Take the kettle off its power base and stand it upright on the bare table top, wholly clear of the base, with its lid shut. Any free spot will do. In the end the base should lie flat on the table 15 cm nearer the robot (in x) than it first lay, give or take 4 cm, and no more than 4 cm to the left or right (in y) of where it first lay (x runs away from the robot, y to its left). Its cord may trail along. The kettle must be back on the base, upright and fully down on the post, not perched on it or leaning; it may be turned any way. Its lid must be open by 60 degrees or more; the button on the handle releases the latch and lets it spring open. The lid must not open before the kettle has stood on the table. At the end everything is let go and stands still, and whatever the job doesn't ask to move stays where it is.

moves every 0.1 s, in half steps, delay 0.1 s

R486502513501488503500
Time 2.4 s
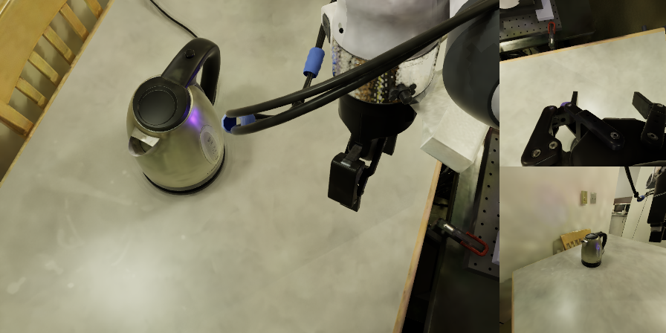C569 R533635295513595473445484418087e635529303

R470504525502476505500
R436506554503450511500
R406508580504430514500
R382510599506418515500
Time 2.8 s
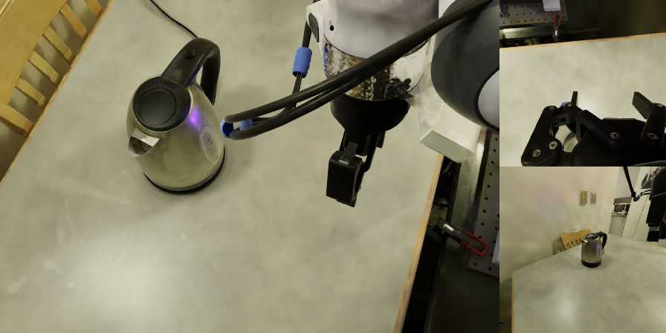C569 R529636298513596475458483411087e632529304

R369516606506410515500
R363518607506406515500
R362518606505404516500
R362516606505404516500
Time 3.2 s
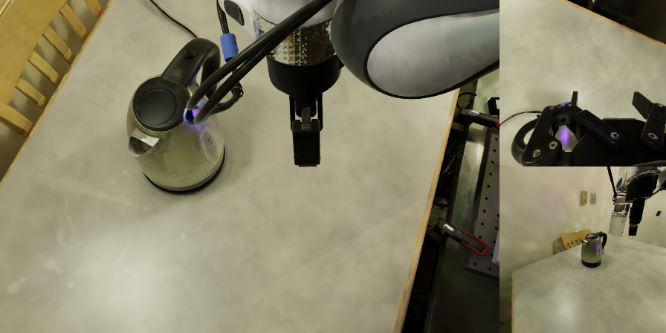C569 R513638312513598485502484401087e617531309

R363512607505404516500
R362512609506404517500
R362510609506404517500
R363512607506404517500
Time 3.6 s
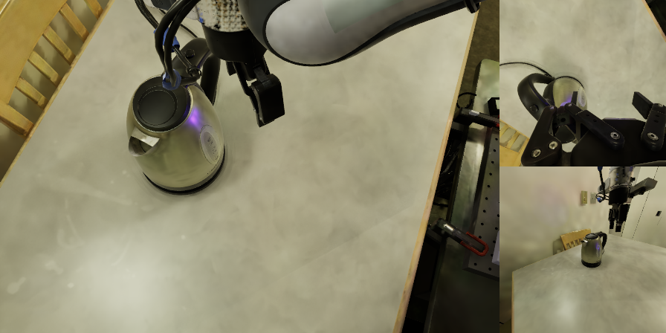C569 R494640329509599494554490417087e601538314

R364512606506406517500
R383510589506422515500
R401508571505436512500
R433502543502460508500
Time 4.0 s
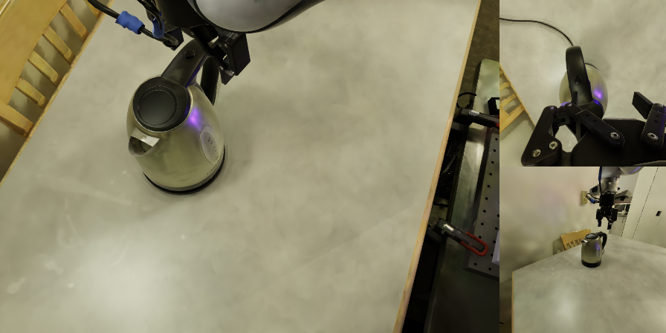C569 R479642343503600499584497445087e591544319

R455498523502476505500
R473494512503486504500
R482492508503492504500
R484494507501494503500
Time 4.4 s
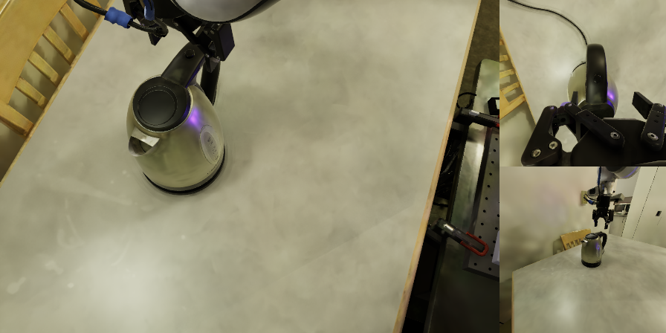C569 R475643345501600499588498452087e588547321

R486494508
R488496509
R493500508
R496502503
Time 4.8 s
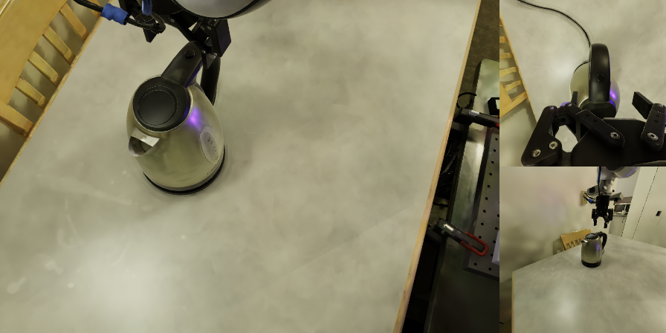C569 R473642346500600499589500454087e588547321

hold
hold
hold
hold
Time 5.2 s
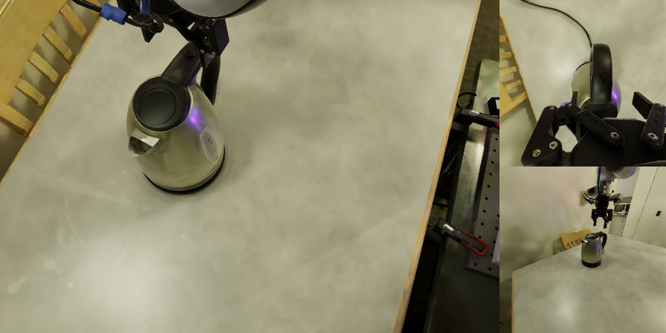C569 R473642346500600499589500455087e587548322

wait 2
R503514499
R501530498
R499558497
R497582496
R498582495
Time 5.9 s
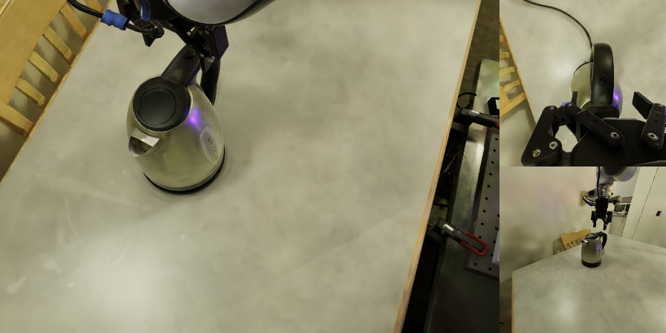C569 R472646346500600499589499455087e586549322

R501572494
R501544494
R503520495
R503504495
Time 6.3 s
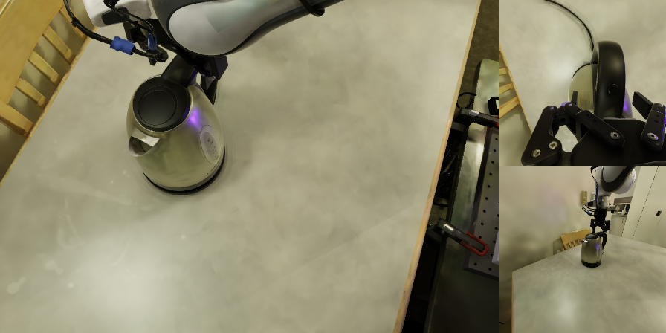C569 R472656345501600498589498455087e583552323

R505498496
R505498496
R505498496
R506500497
R508500498
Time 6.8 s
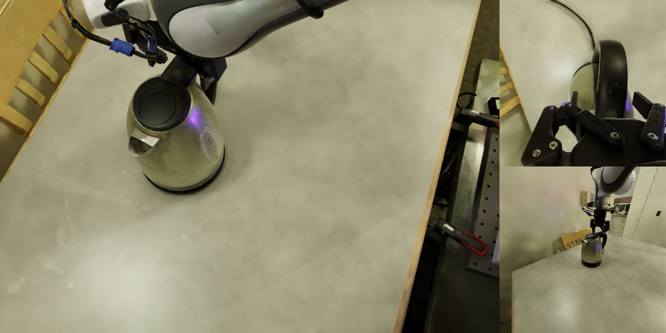C569 R471657345500600498589499455087e583552323

R508498498
R507496499
R504494500
R504496502
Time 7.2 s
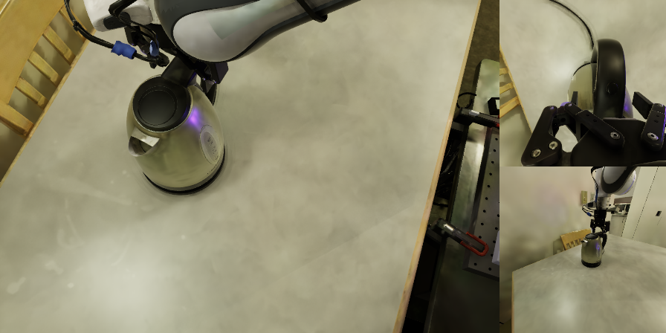C569 R472657345500600499589499455087e583552323

hold
hold
hold
hold
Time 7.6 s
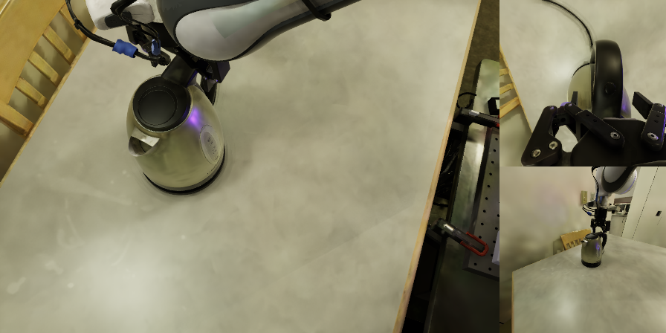C569 R472656345500600499589499454087e584551323

hold
hold
R498502499500500500460
R497502501500500500460
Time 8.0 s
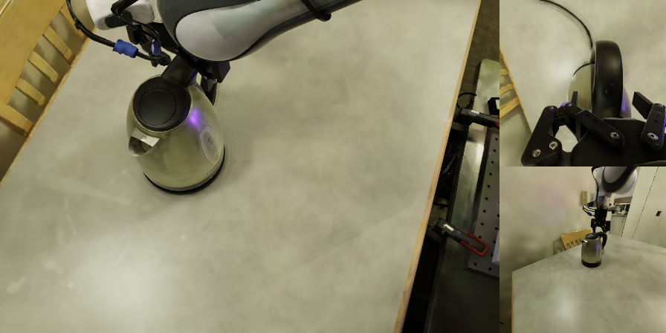C569 R473656345500600499589500454085e584551323

R497502501500500500460
R497502501500500500460
R497502501500500500460
R497502501500500500460
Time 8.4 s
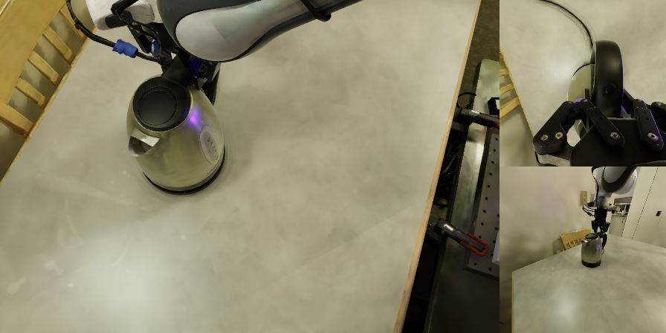C569 R472656345500600499589500454048e584551323

R499502497501500498460
R499502497501500498460
R499502497501500498460
hold
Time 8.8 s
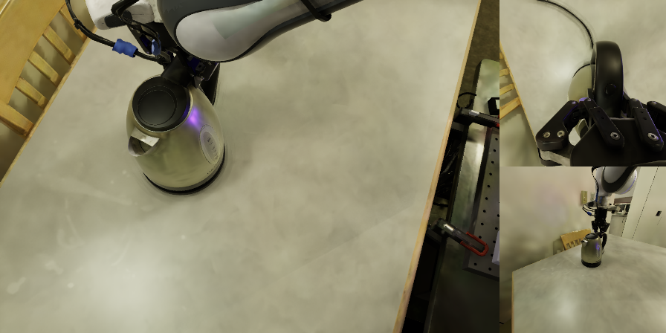C569 R472656345500600500589500454043e584551323

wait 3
R499490497
R499478497
R499446497
R499414497
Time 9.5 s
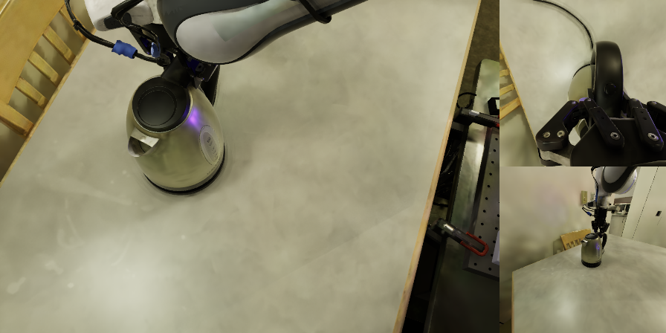C569 R472656345500600500589500454043e584551322

R497398469
R495386438
R496404395
R499428365
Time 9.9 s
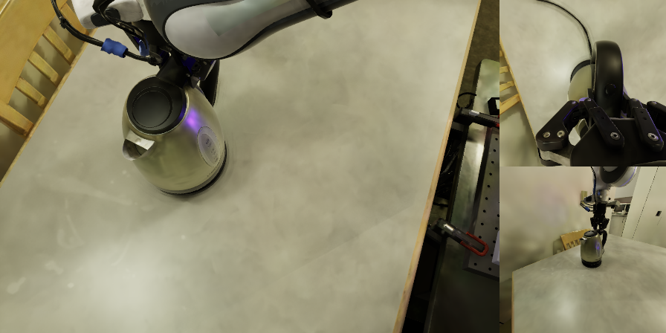C569 R472649339502600500589498454043e584550320

R502450351497500505490
R508464349
R509470354
R506468360
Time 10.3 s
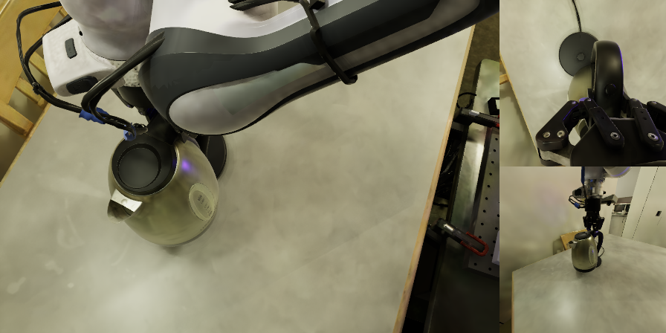C569 R471647315503600499589497454043e585548313

R504464361501500507490
R501464361500500509490
R498480380500500509490
R494496399500500509490
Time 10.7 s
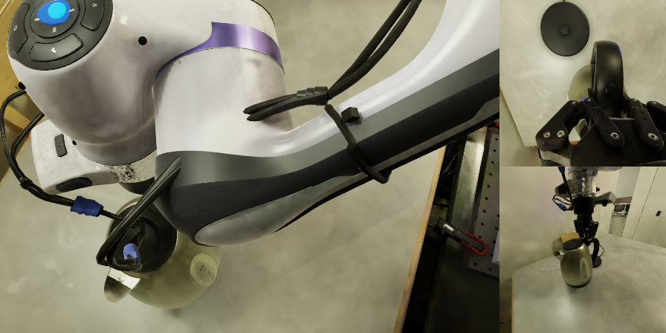C569 R472647291504600499589497454043e584548307

R491508442498502508490
R487514477498502508490
R484500500498500508490
R483486511498500508490
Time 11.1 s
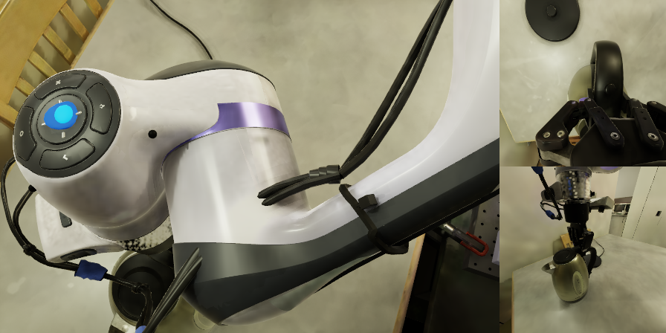C569 R473653280504600500589497454043e583549304

R484472509498500508490
R484464509498500508490
R484476507497500510490
R484490507497500510490
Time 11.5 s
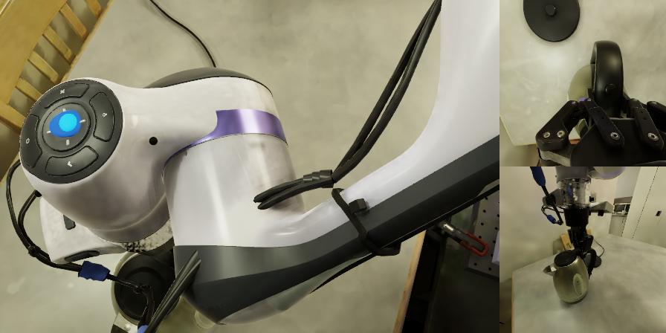C569 R473654280504600500589497454043e582550304

R489504508498500508490
R494518506
R495520504
R494516503
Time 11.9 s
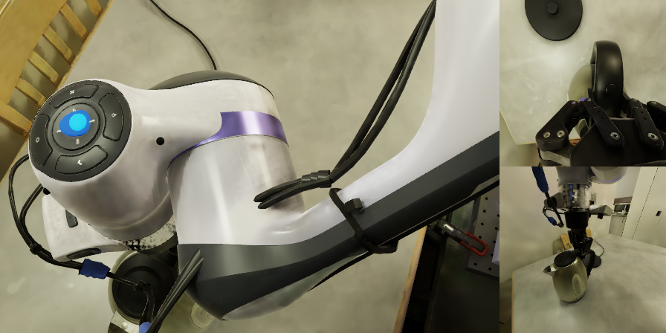C569 R472657281502600499588498453043e582551304

R493508505
R493500505
R493500505
R495502504
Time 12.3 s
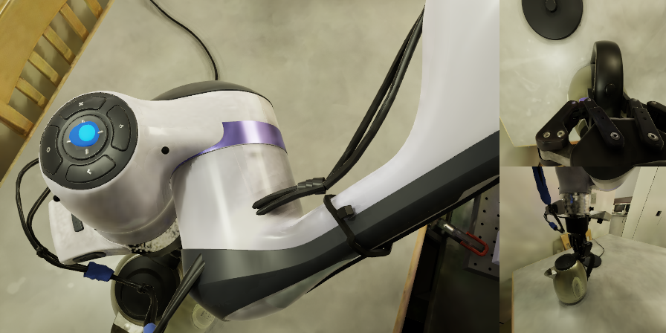C569 R472660280501600499589498454043e581552304

R497504505
R497508505
R497506505
R499506506
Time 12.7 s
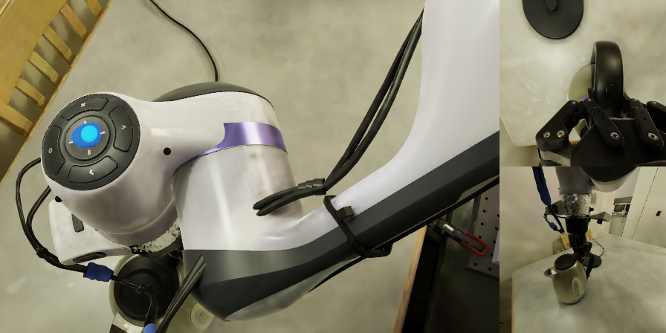C569 R472660280501600499589499454043e581552304

R499506506
R499506506
R499506506
R499506506
R499506506
R502504505
R503504504
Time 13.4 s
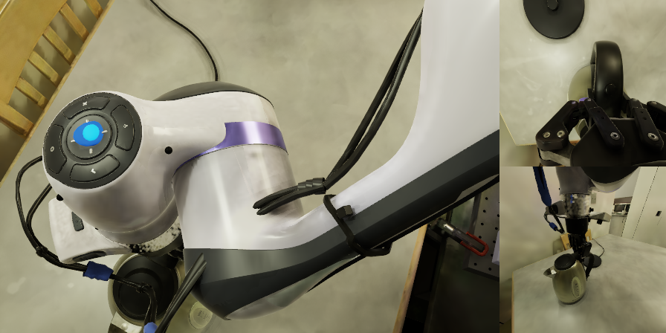C569 R471661281500600499588500453043e581552304

R503504504
R503504504
R504504502
R502504501
R502504501
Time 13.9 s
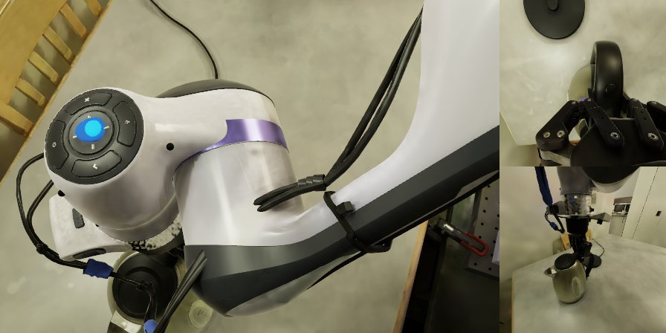C569 R471661281500600499588500453043e581552305

R502504501
R502504501
R502504501
R502504501501498498522
R502504501501498498522
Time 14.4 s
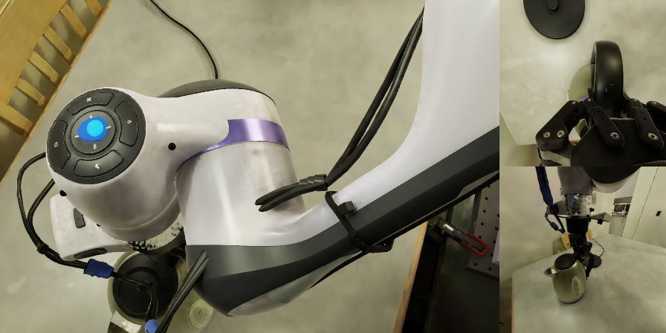C569 R471661281499600499588500453043e581551305

R502504501501498498522
R501502498501498498515
R497496496500498500505
R497494494
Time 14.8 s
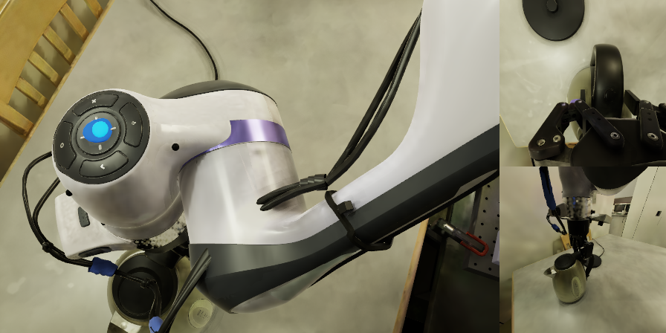C569 R472662282500600499588500453065e581551305

R497494494
R497494494
R497494494
R497494496
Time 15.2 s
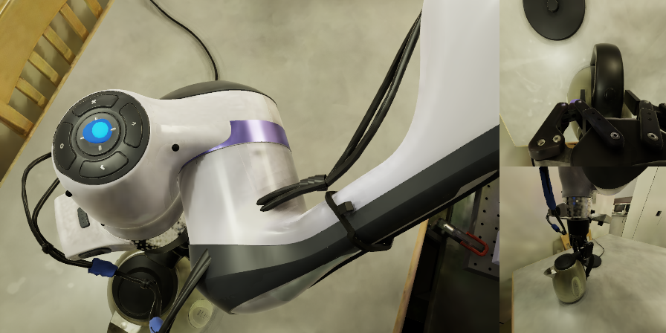C569 R472662282499600499589500454066e581551305

R499496497
hold
R512498520
R523498538
R546496582499502497512
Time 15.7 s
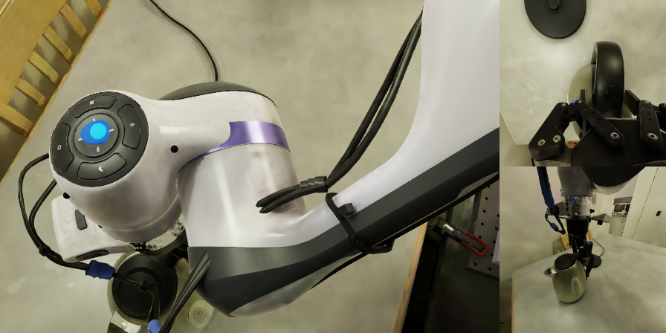C569 R471661282499600499589500454066e582551306

R570494621499502497512
R582498650498502499516
R586500659497502501507
R549528648497502501508
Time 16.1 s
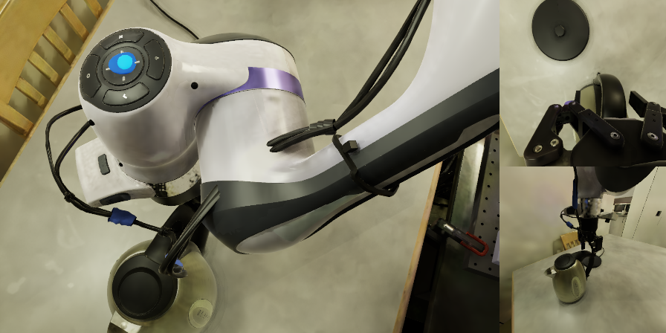C569 R477662299501600500589499454082e584548310

R511554634
R466582611
R433602598
R415620584
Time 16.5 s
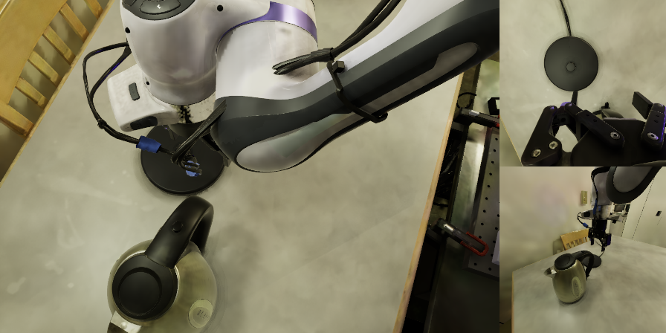C569 R479668321501600501589500454087e585549316

R408630575
R425636553
R445638534
R464610516
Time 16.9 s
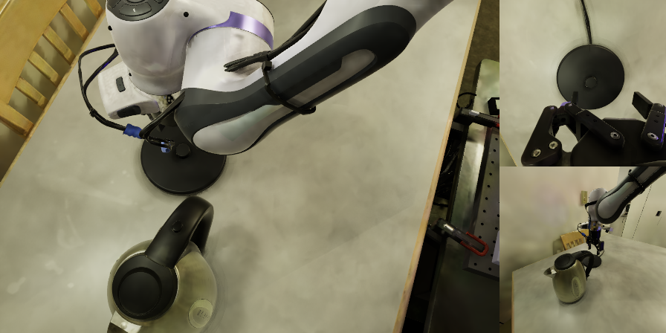C569 R470685331501600499589498454087e574562321

R476582510
R482544508
R484518507
R486506508
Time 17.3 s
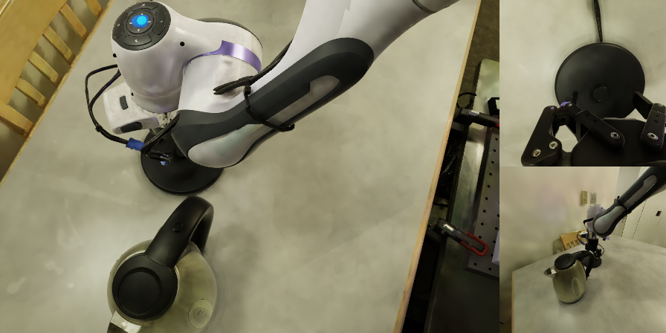C569 R468698332501600498589498454087e568571323

R489502508
R494506506
R498508504
R501508503
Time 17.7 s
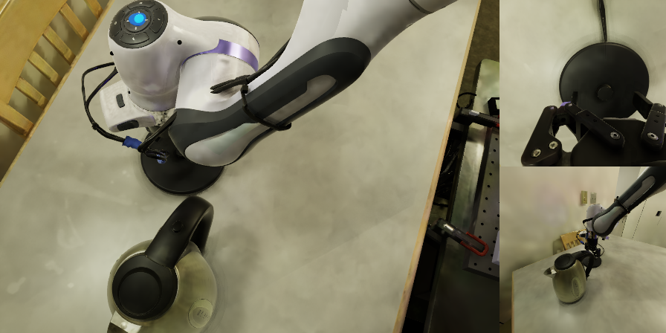C569 R466698332500600499589499454087e568571323

R502504501
hold
hold
hold
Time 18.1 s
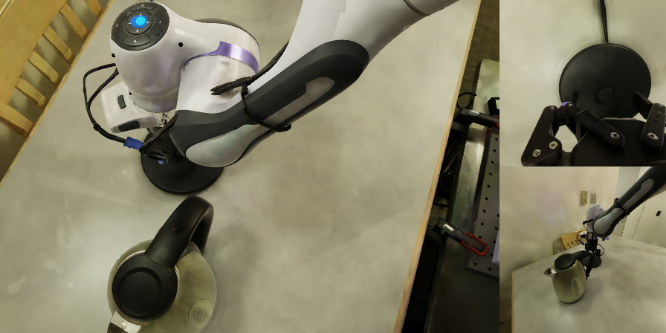C569 R466699333500600499589499454087e567572323

hold
R500498500500500500460
R500498500500500500460
R502498501500500500460
R503498499500500500460
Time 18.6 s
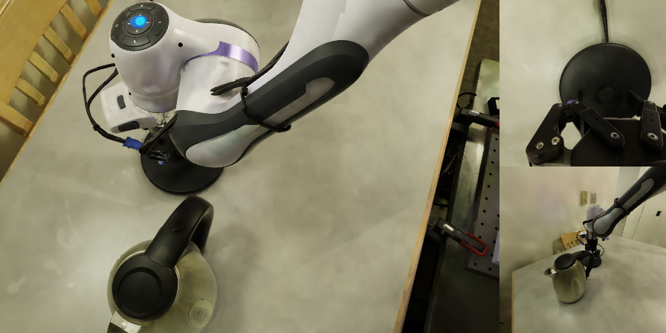C569 R466699333500600499589499454067e567572323

R503498499500500500460
R503498499500500500460
R503498499500500500460
R503498499500500500468
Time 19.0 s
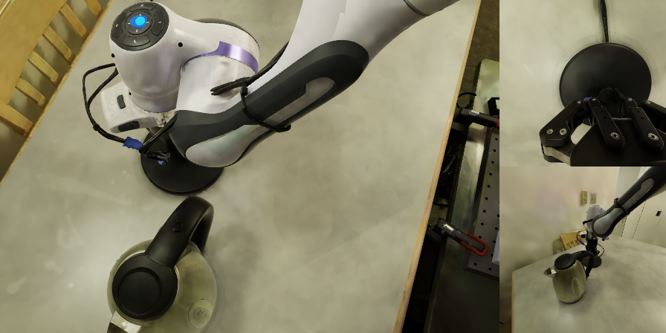C569 R466699333500600499589499454026e567572323

R503498499500500500474
R503498499500500500474
R503498499500500500474
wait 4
R517498494
R535496487
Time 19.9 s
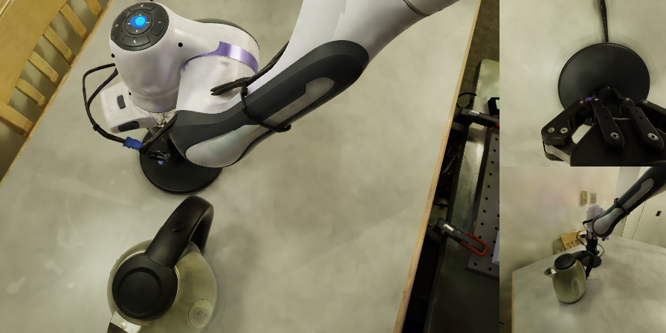C569 R466699332500600499589499454026e568571323

R569496474
R601494462
R626494453
R644494447
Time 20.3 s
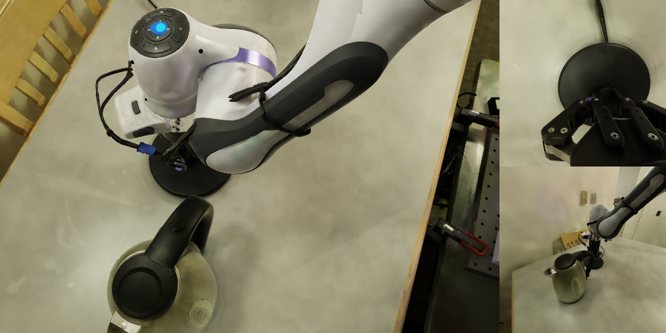C569 R472698330499600499589501455026e570566322

R647494444
R648496442499506497490
R627496447497506496490
R614500451498508495490
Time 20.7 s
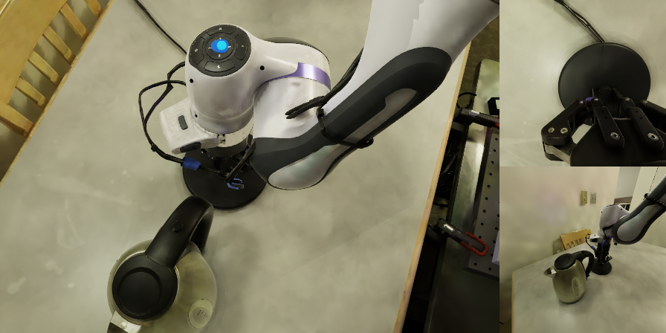C569 R491698324498600500590502456026e578556320

R578498461498506495490
R549498472498506495490
R532498479498508495490
R521498482497506496490
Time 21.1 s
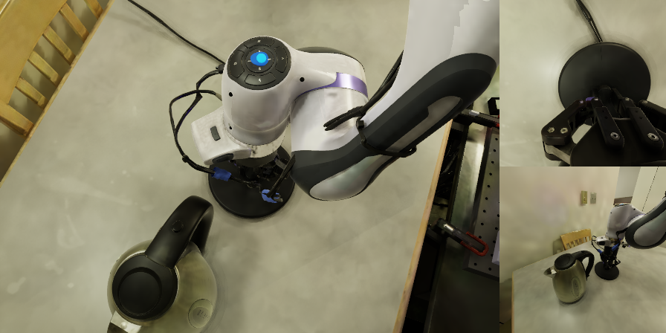C569 R499698321499600500590501456026e582552318

R512498486499506497490
R509498487
R508498490
R505498491
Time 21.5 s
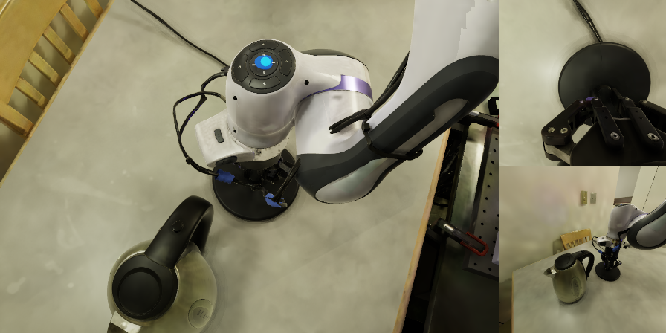C569 R500698320499600500589501454026e582551318

R503498495
hold
hold
hold
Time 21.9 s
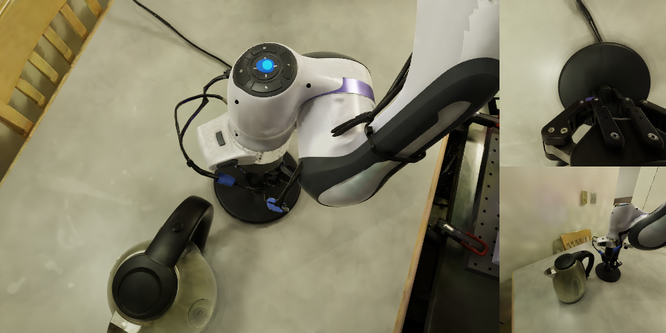C569 R501698319499600499588500453026e582551318

hold
hold
hold
R498498504
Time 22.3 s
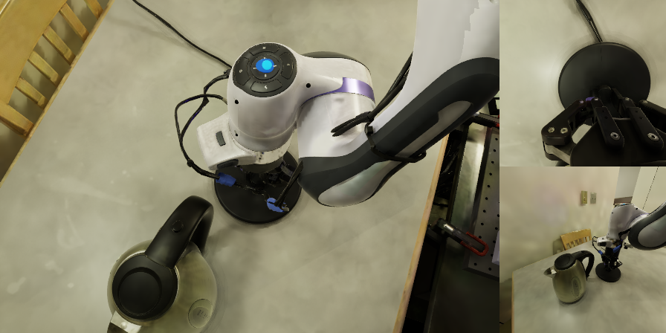C569 R501698319500600499588500453026e582551318

R496500503
R496500503
R496500503499498502518
R496500503499498502518
